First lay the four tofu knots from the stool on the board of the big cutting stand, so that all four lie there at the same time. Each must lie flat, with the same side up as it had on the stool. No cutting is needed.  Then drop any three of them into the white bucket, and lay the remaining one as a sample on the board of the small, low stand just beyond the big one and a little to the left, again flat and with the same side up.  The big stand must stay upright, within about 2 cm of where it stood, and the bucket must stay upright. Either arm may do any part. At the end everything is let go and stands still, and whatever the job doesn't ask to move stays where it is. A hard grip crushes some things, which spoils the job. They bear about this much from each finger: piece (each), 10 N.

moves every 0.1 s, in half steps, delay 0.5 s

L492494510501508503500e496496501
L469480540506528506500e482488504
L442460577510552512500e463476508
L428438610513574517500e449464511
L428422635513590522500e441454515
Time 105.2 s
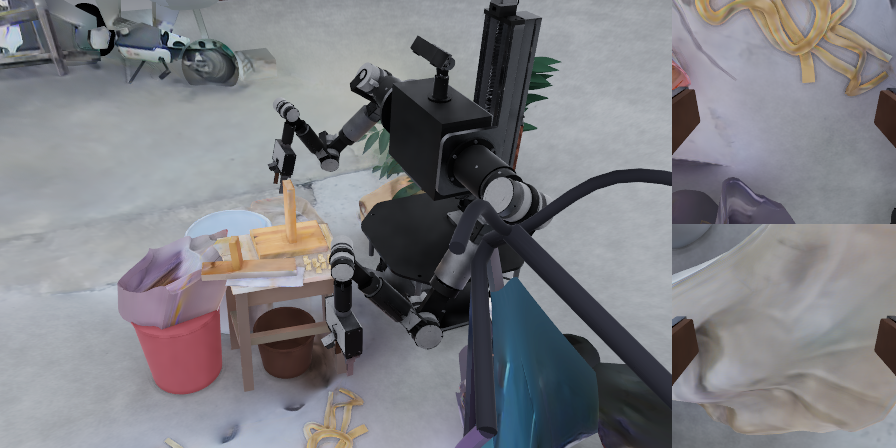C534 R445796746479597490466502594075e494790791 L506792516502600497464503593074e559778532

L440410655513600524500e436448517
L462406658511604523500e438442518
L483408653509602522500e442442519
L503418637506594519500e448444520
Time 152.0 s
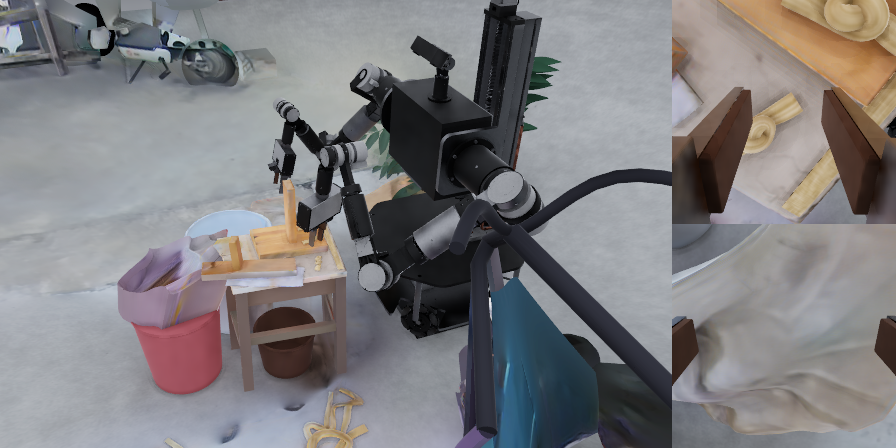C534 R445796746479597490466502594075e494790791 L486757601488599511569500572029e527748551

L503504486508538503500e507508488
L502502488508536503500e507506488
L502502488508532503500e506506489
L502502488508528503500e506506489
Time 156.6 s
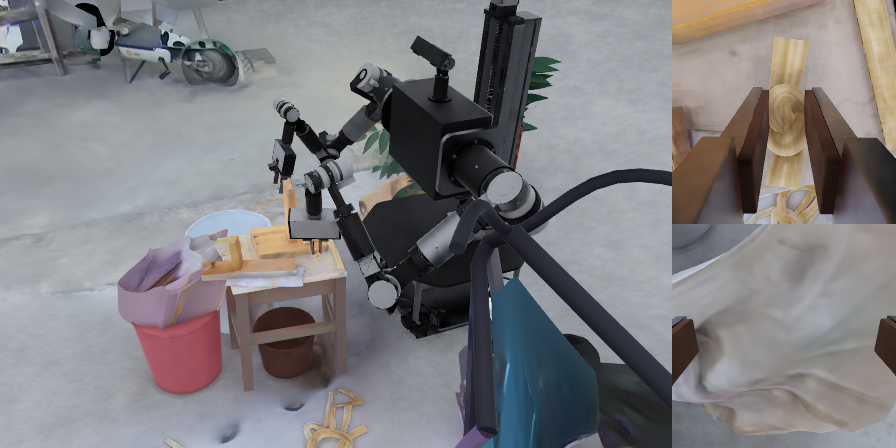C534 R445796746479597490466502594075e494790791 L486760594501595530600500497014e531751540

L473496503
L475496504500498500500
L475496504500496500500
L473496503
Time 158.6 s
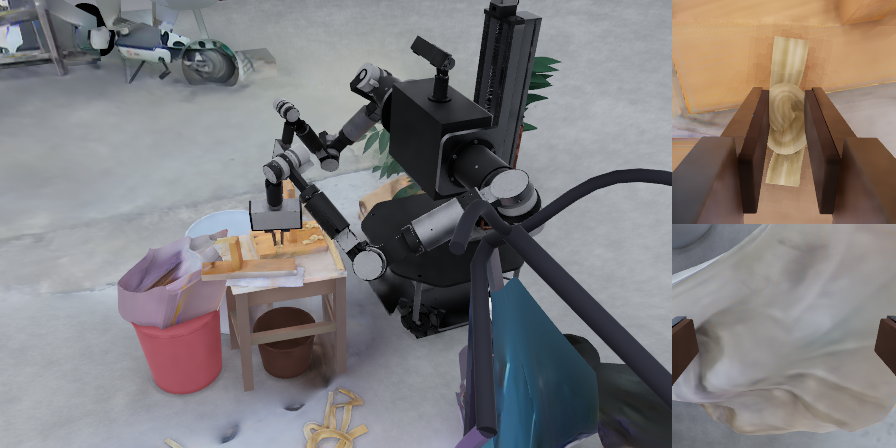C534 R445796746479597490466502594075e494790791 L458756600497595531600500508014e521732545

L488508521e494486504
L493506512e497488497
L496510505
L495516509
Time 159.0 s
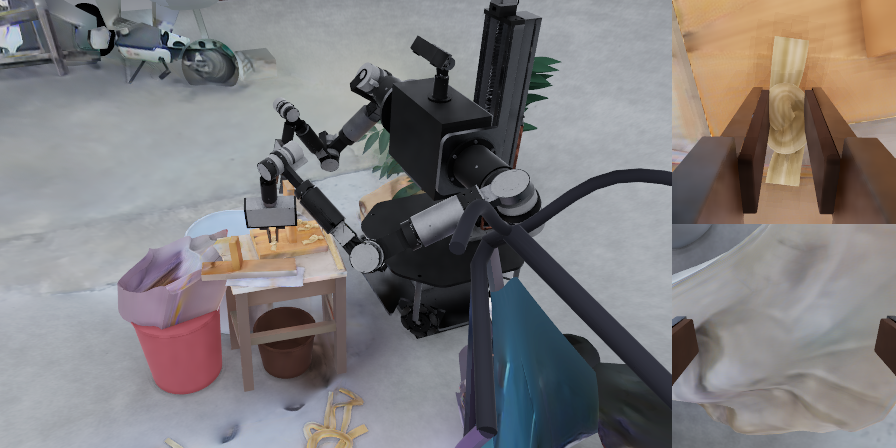C534 R445796746479597490466502594075e494790791 L455757605497595531600500509014e520730549

L497512508
L499512504
L499514504
L499510502500500500516
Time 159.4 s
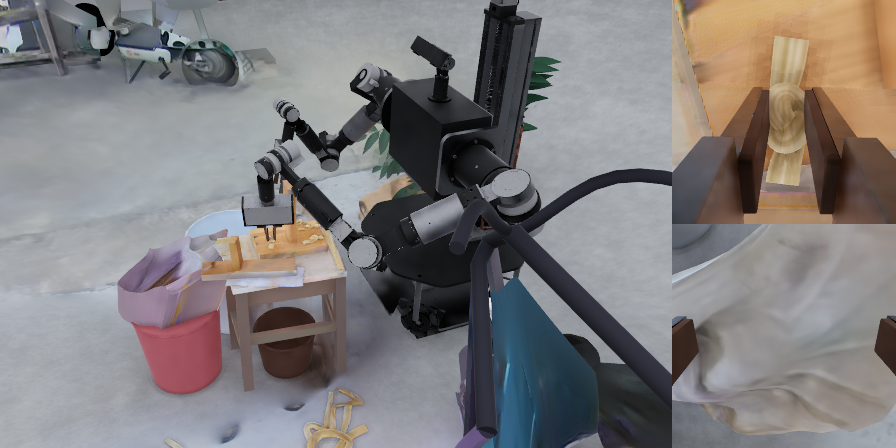C534 R445796746479597490466502594075e494790791 L453758608497595531600500508014e519728550

L500502500500500500516
L500500500500500500505e499494491
hold
hold
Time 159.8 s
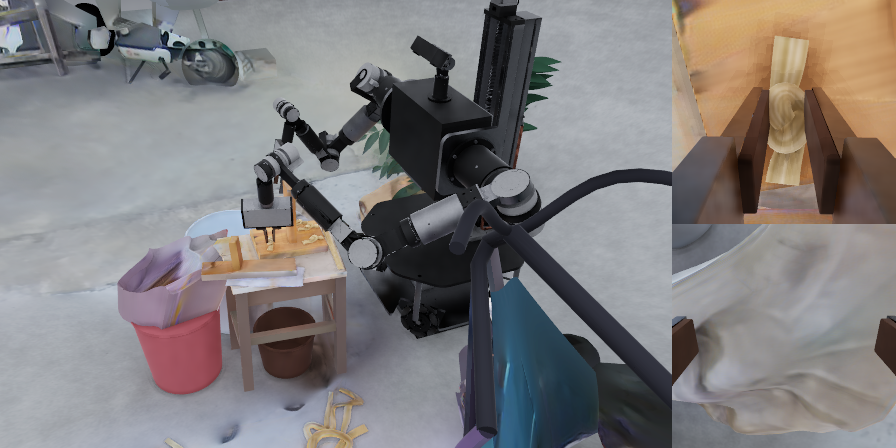C534 R445796746479597490466502594075e494790791 L452761609497595531600500509014e519729551

hold
L501490498
L502480494
L500474494
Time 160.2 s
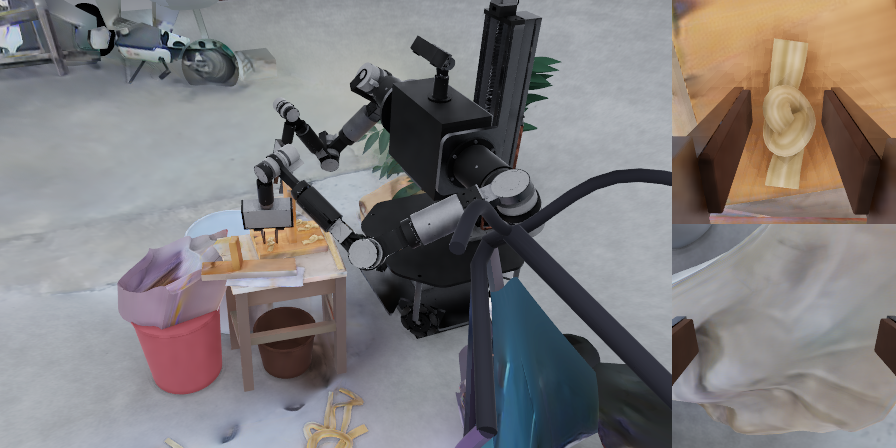C534 R445796746479597490466502594075e494790791 L452762610497595531600500508029e519729551

L500474494
L500474494
L500476494
L499486497
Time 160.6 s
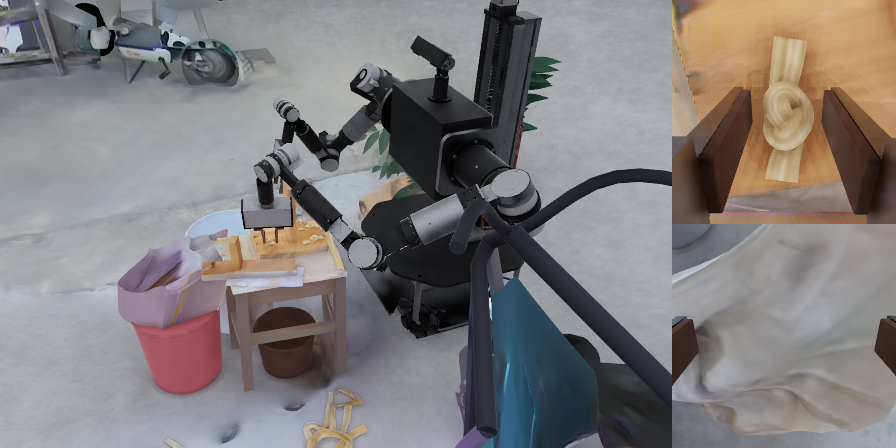C534 R445796746479597490466502594075e494790791 L452761610497595531600500508029e519728550

L498496499
hold
hold
R499496478498500499500e495500485
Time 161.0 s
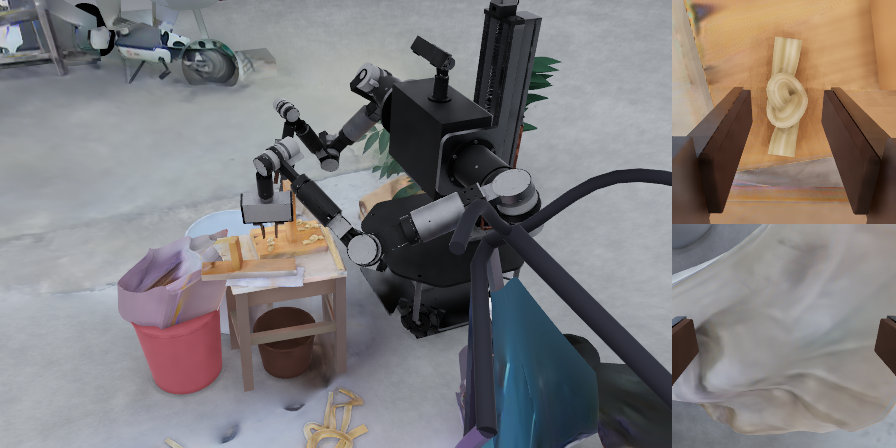C534 R445796746479597490466502594075e494790791 L452755608497595531600500508029e518725550

R496486422494498500500e477496445
R498468348487494502500e458488393
R507444288483490505500e444472348
R523414249486488510500e439446316
R547388234490484516500e443420299
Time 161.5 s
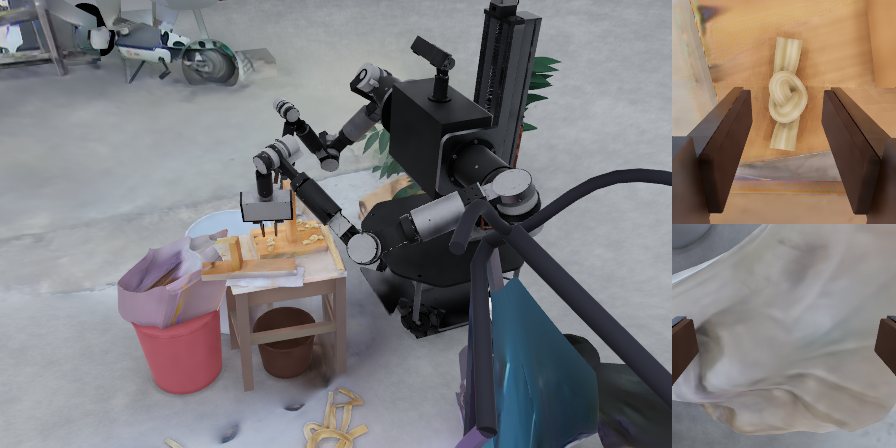C534 R445796745479597490466503594075e493789788 L452754608497595531600500509029e518724550

R572372248493482521500e461398303
R595368268494484528500e481384312
R605378304497488533500e500384336
R604398348499490533500e514394367
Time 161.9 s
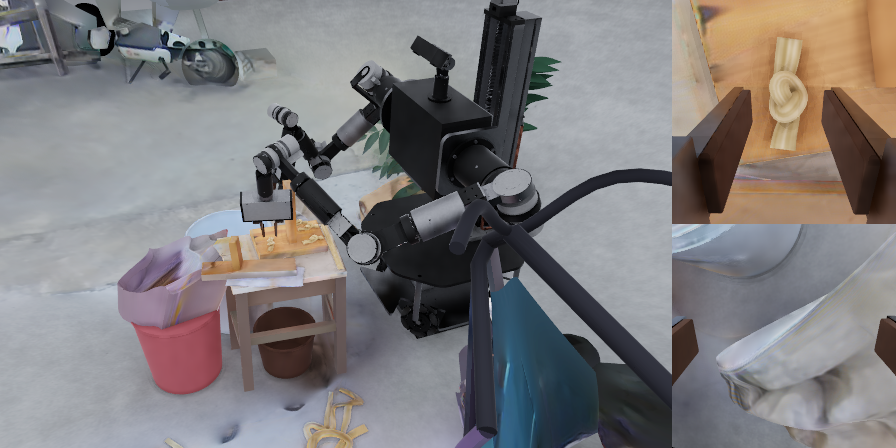C534 R446787709478596480462510592075e485784765 L452754608497595531600500509029e518723550

R584426397498492529500e519418407
R551456442498494518500e515452448
R518484479500498506500e505482481
R504498495
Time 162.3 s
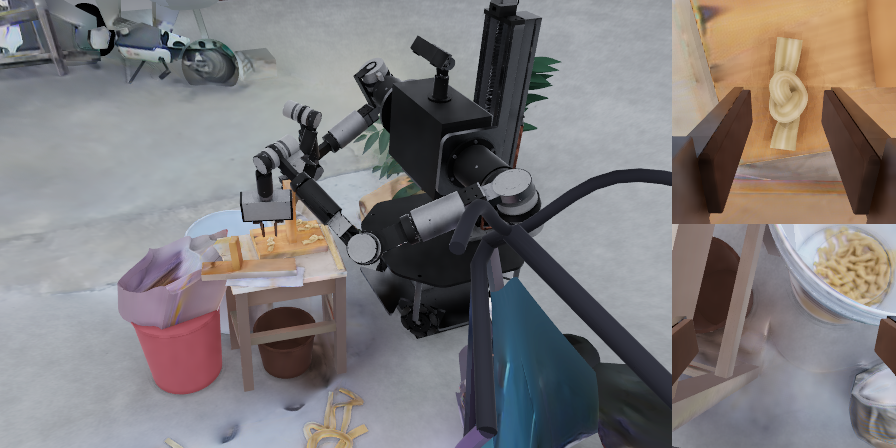C534 R462761657465589473452507587075e478764725 L452754608497595531600500509029e518723550

hold
hold
hold
R500498500500500500460
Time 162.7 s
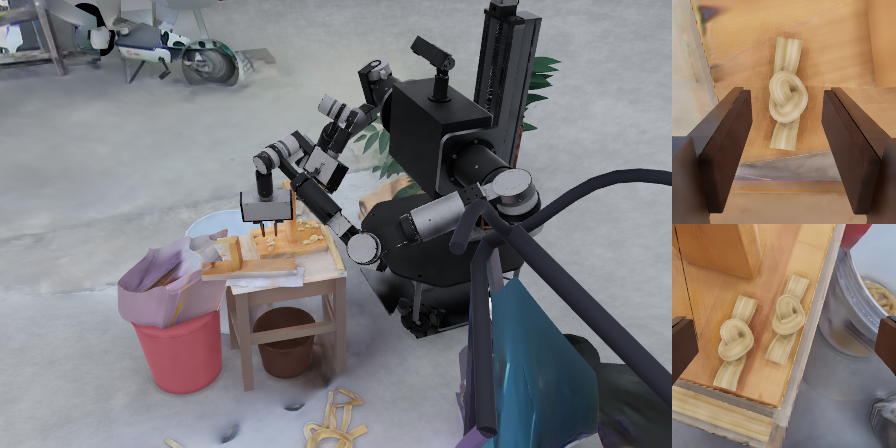C534 R476748638451582470447500585075e481749707 L452754608497595531600500509029e518723550

R500498500500500500460
R500500500500500500477
R500500500500500500491e510508497
Re510508497
hold
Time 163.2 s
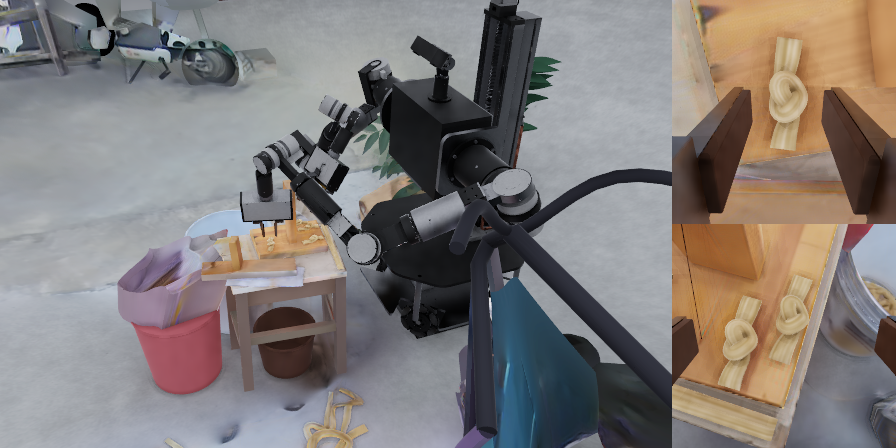C534 R477748638451582470447500585064e481749707 L452754608497595531600500509029e518723550

hold
hold
R494508498500506500500
R489516496500510500500
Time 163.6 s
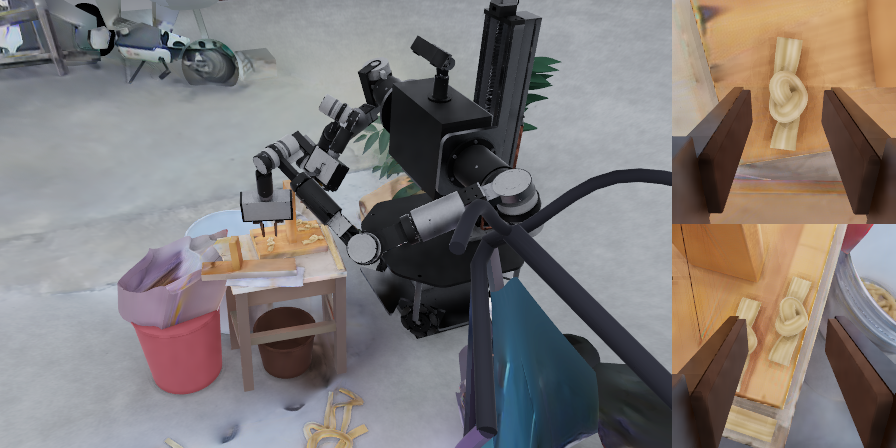C534 R477748638451582470447500585032e482749706 L452754608497595531600500509029e518723550

R486520497500512500500
R488520498500512500500e523522496
R489520496500512500500e528522493
R489520494501512498500
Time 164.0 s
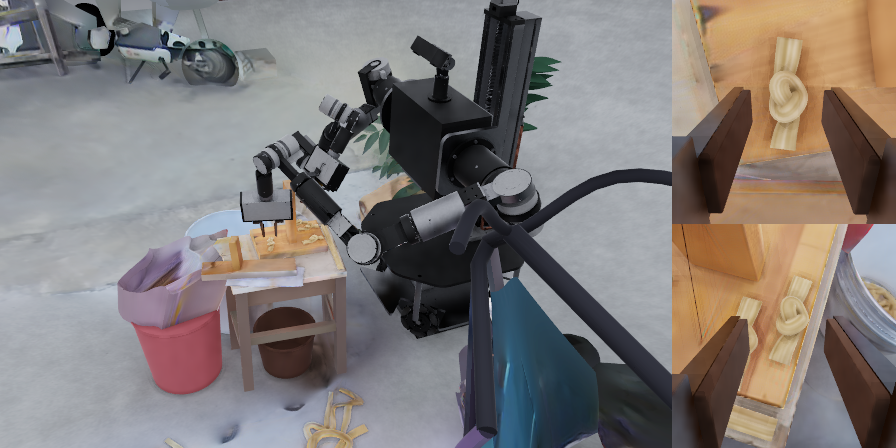C534 R477748638451582470447500585031e482749706 L452754608497595531600500509029e518723550

R489520496500512500500
R489520496500512500500
R489520496500510500500
R488522498500510500500
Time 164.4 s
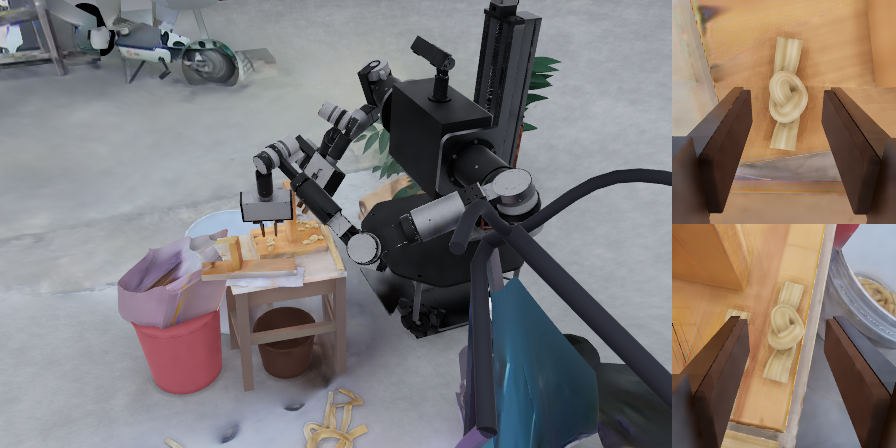C534 R473752637448582475456500590031e485752706 L452754608497595531600500509029e518723550

R490522498500508500500e521520501
R492522497e521522501
R498514499
R499510502501502498495
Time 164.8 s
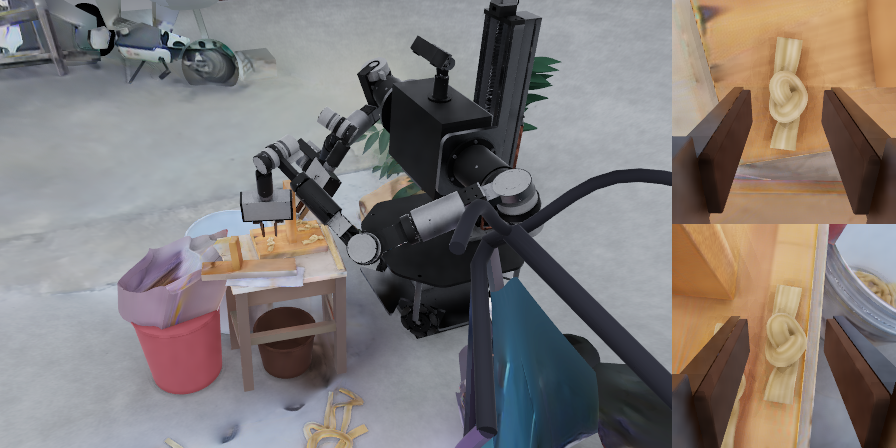C534 R471756636446582479464500593031e487755706 L452754608497595531600500509029e518723550

R498514499501502498495
R498508499500500500495
R500502500500500500495
R500500500500500500495
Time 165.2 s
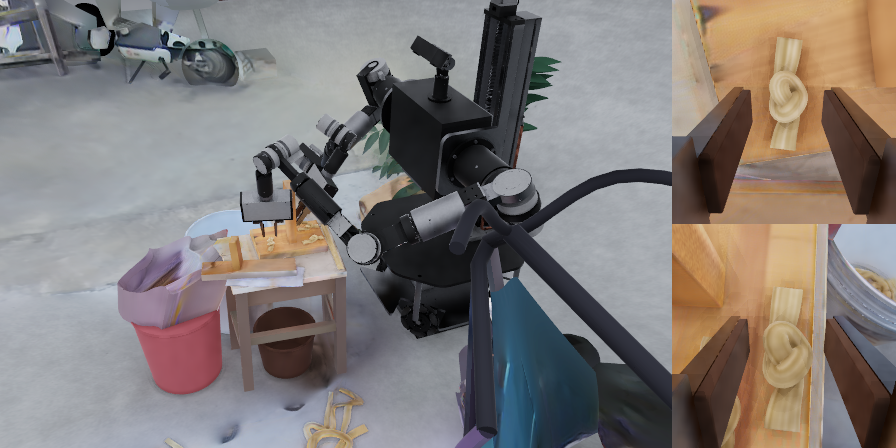C534 R469760635445582481468500595031e490758706 L452754608497595531600500509029e518723550

R500500500500500500495
R500500500500500500495
R500500500500500500495
R504492501500496500495
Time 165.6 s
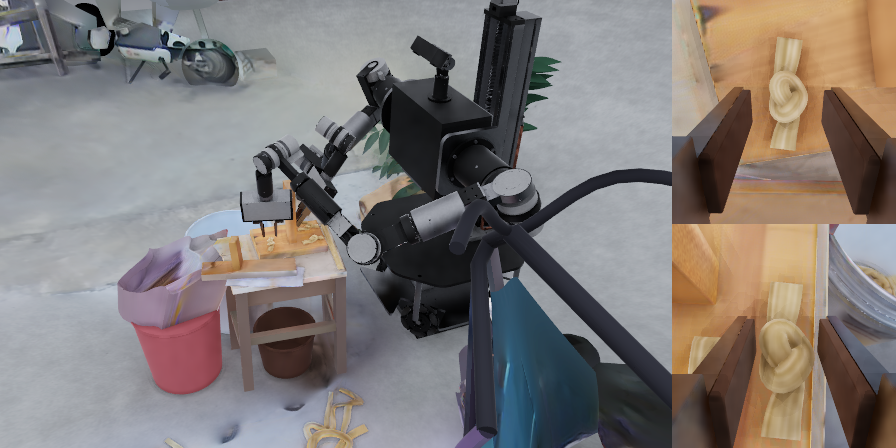C534 R469762635446582482469500595025e490759707 L452754608497595531600500509029e518723550

R506484502500490500500
R506480502500488500500
R506480502500488500500
R506478502500490500500
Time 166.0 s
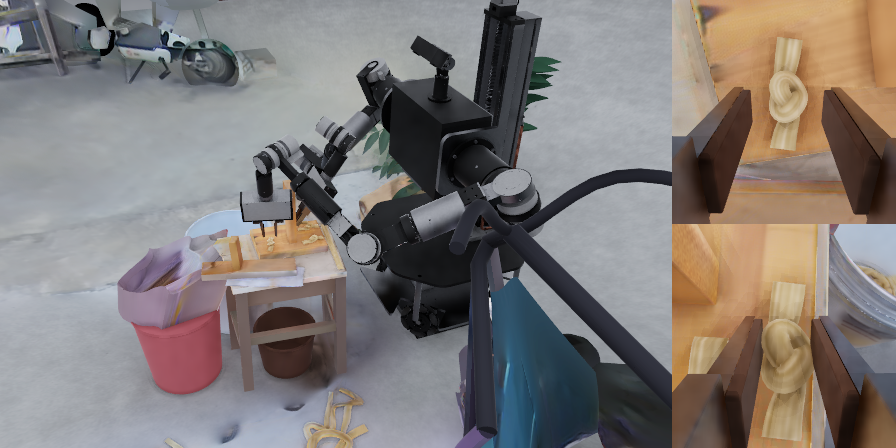C534 R469762635446582482469500595019e490759707 L452754608497595531600500509029e518723550

R506478502500490500500
R506480500499488502500e503498497
R506480502499488502500e504500495
R504488501
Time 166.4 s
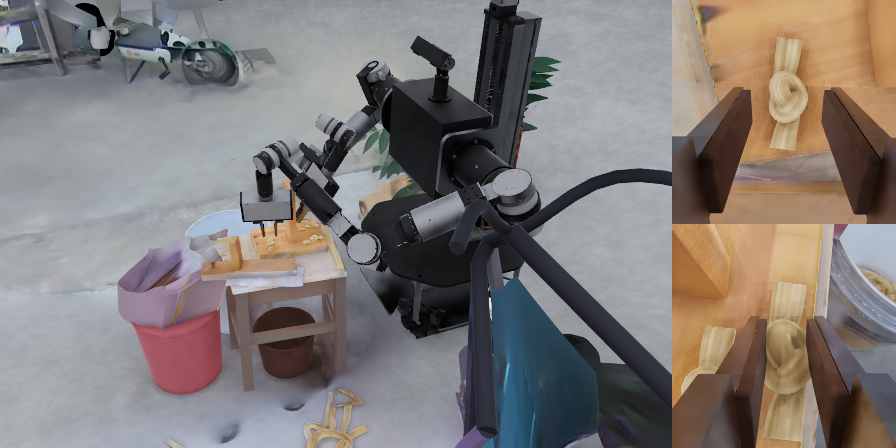C534 R470759636447582478462500592016e489758707 L452754608497595531600500509029e518723550

hold
hold
hold
R475510510503500497500e487504512
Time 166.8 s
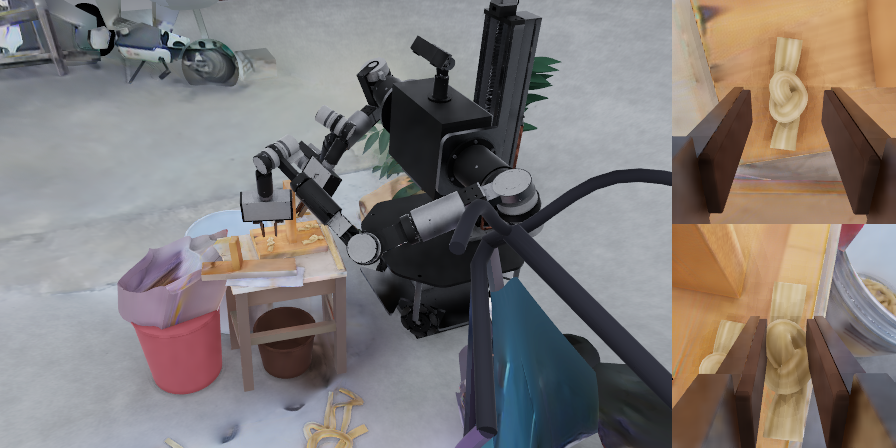C534 R471755636449582474455500589016e488757707 L452754608497595531600500509029e518723550

R412536538506500494500e456514552
R346560578510502489500e426526599
R310572618509504486500e414528633
R307568641505506487500e418526649
R343550633503506491500e442516630
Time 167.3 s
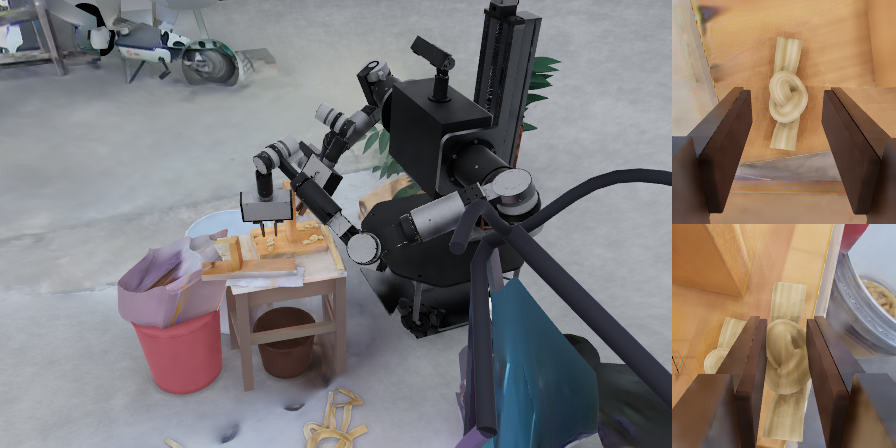C534 R471754637450582473452500588016e486757709 L452754608497595531600500509029e518723550

R403528592502504494500e467508586
R462512541e487504536
R495504507
R500500500
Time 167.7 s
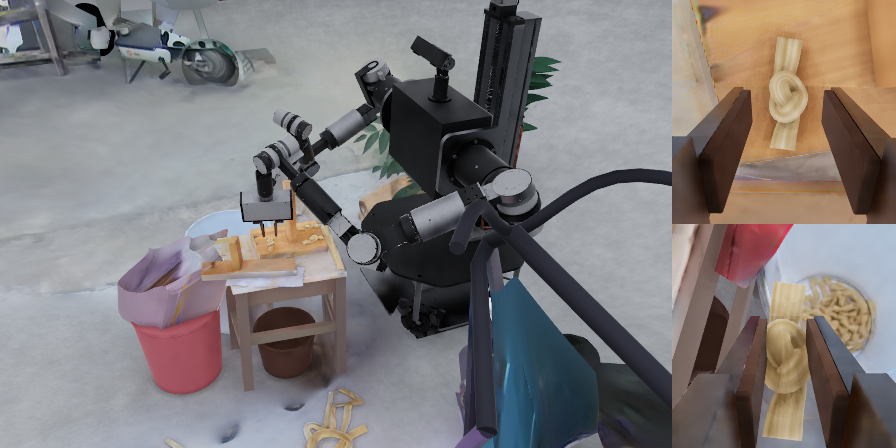C534 R438766655457587478453499588016e473761728 L452754608497595531600500509029e518723550

hold
hold
R500500500500500500515
R500500500500500500515
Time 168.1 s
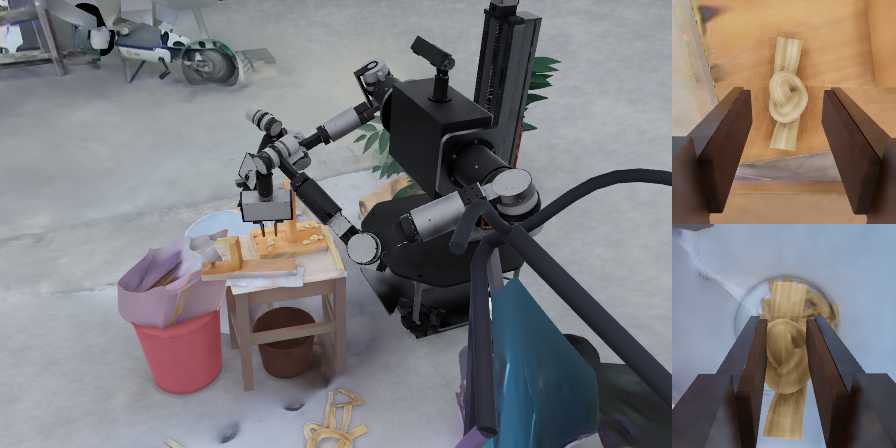C534 R420772671460589480455500589016e466763744 L452754608497595531600500509029e518723550

hold
hold
hold
hold
hold
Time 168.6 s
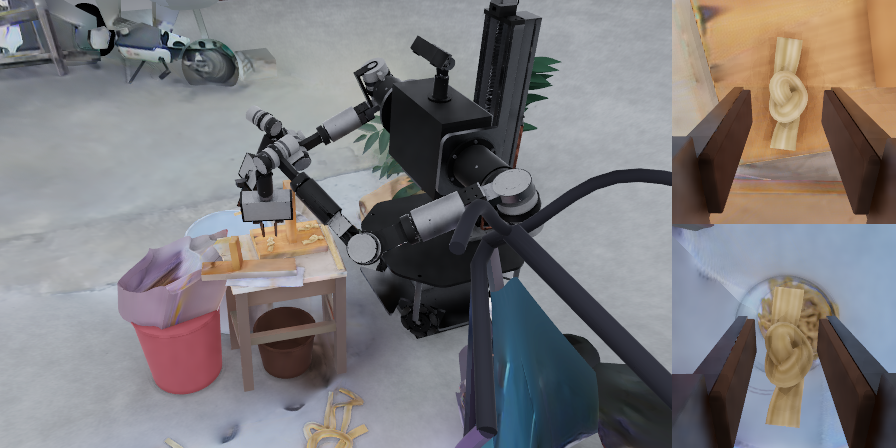C534 R420772671460589480455500589028e466763744 L452754608497595531600500509029e518723550

hold
hold
hold
R524492475497498501500e504496482
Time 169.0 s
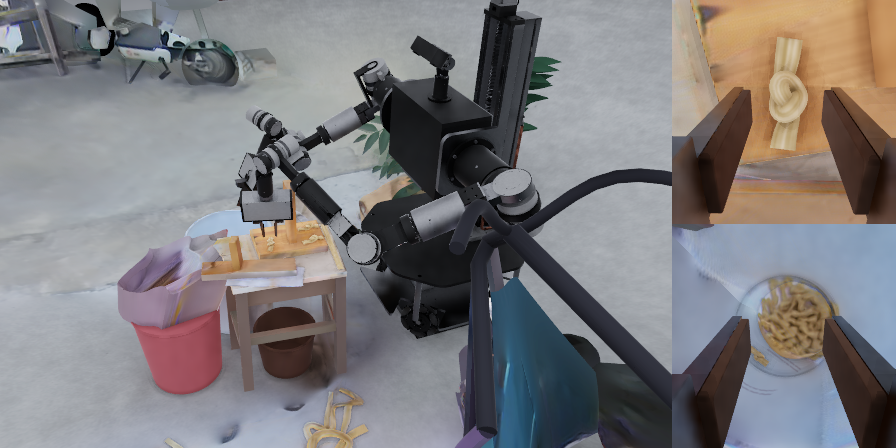C534 R420772671460589480455500589030e466763744 L452754608497595531600500509029e518723550

R591466412495492502500e515482435
R671440356494486506500e530462383
R724424341493480512500e547448358
R734428366493480514500e559444362
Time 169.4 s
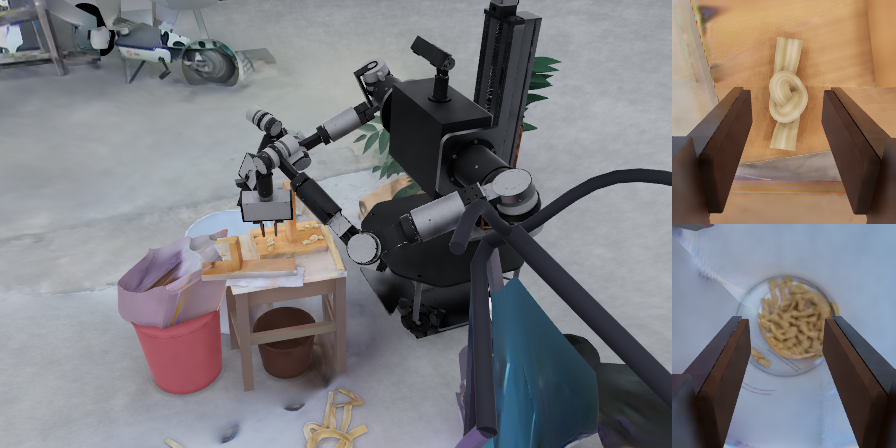C534 R420772671460589480455500589030e466763743 L452754608497595531600500509029e518723550

R709442404493482514500e561450386
R630466451494488511500e542468432
R549486484497496503500e517488476
R510498497
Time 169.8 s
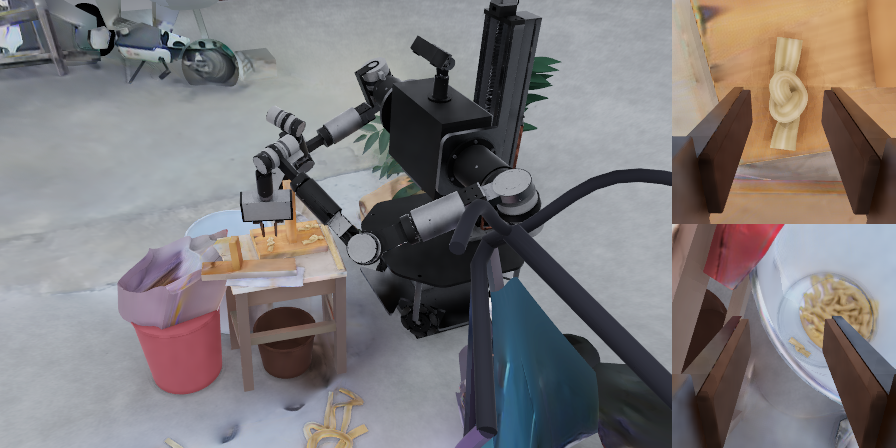C534 R447763649458587474449501586030e471758728 L452754608497595531600500509029e518723550

hold
hold
hold
R495508496500508500500
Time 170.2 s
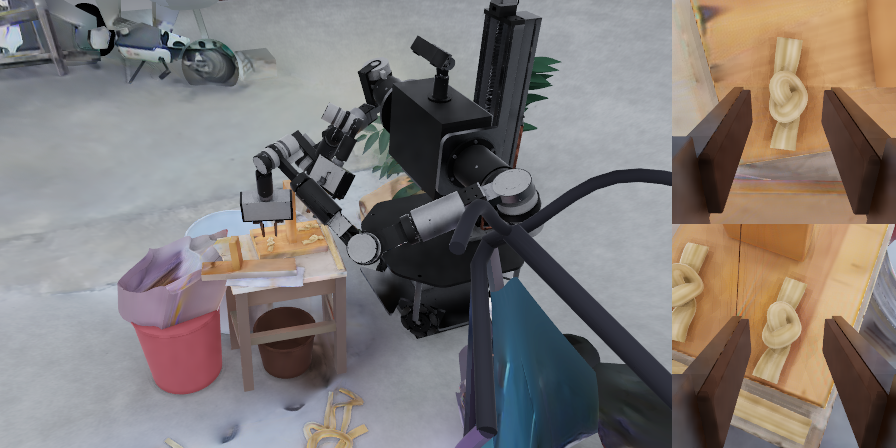C534 R482753633454582466440500580030e481750707 L452754608497595531600500509029e518723550

R488514493500516500500
R488516493500518500500
R488518491502518501500e535520485
R490520492502516501500e540526485
R494522494501514498500
R493520495500512500500
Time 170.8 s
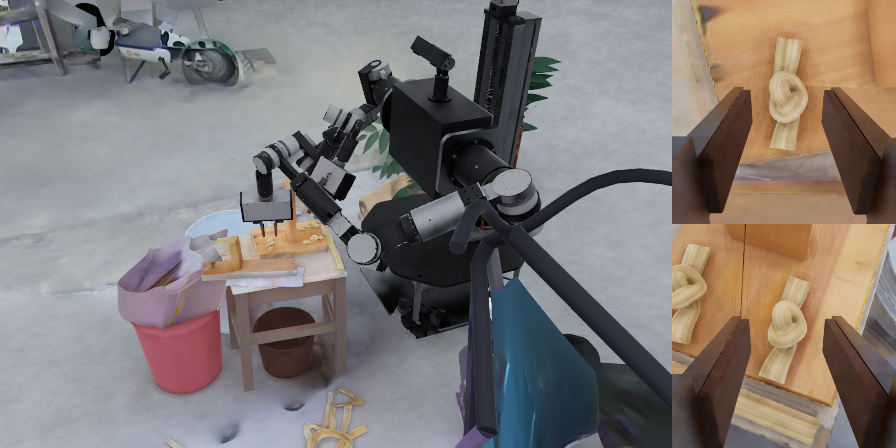C534 R482754632453582467444500583030e482750706 L452754608497595531600500509029e518723550

R493520495500508500500
R496518499500504500495e518522502
R498516499500502500495e520524503
R501510498498500499495
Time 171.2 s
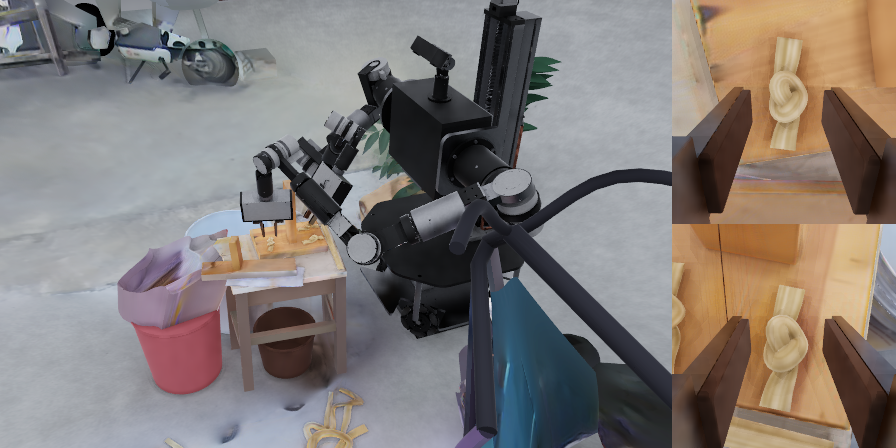C534 R479758630449582474455500589030e487753704 L452754608497595531600500509029e518723550

R500502500500498500495
R499500502500500500495
R500500500500500500495
R500500500500500500495
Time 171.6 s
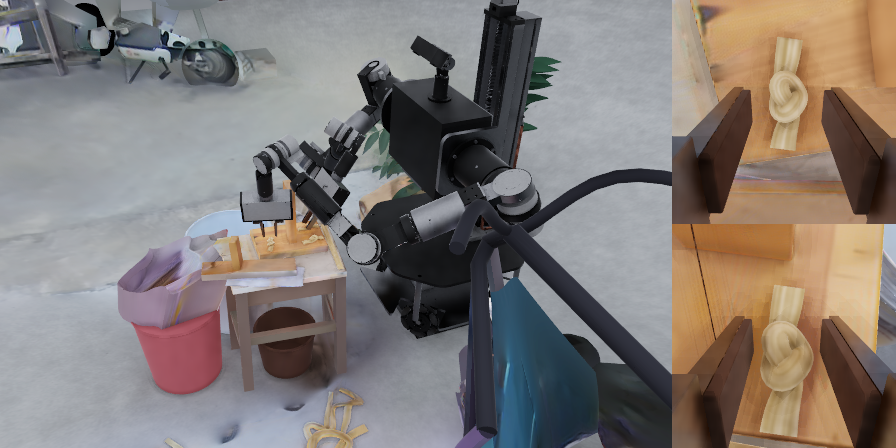C534 R477762630447582477460500592027e490756704 L452754608497595531600500509029e518723550

R500500500500500500495
R504490501
R506478502500498500500
R509474503500492500500
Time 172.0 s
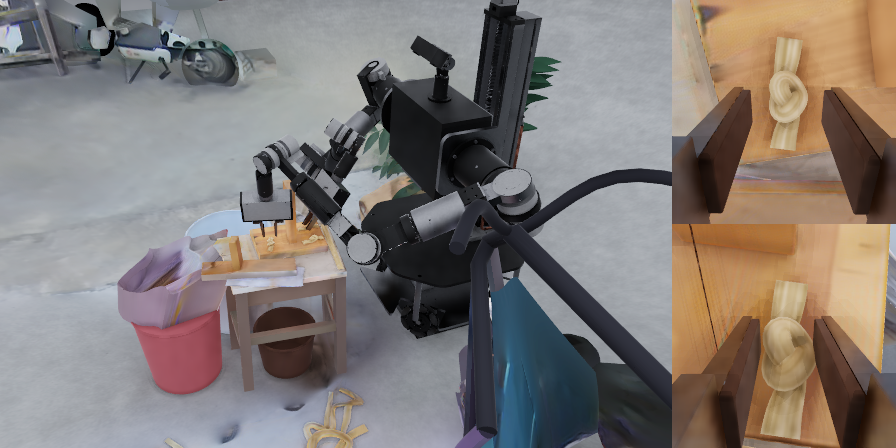C534 R477762630447582477460500591021e491757704 L452754608497595531600500509029e518723550

R511476506500486500500
R511478506500482500500
R512480507500480500500e503506503
R514478509500480500500e505508504
